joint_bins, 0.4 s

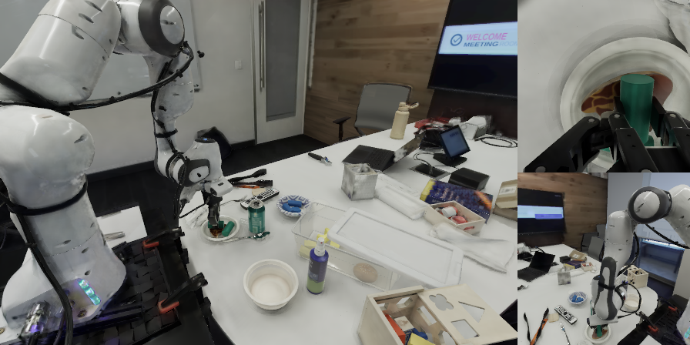R joints 36 46 0 -136 18 181 47, 377 238 34, 0 0 -100, 50 86 0, 28. Camera 136 -516 652, 45 77 -46, 86 -51 -2

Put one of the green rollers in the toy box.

129 121 128 121 128 127 128 0
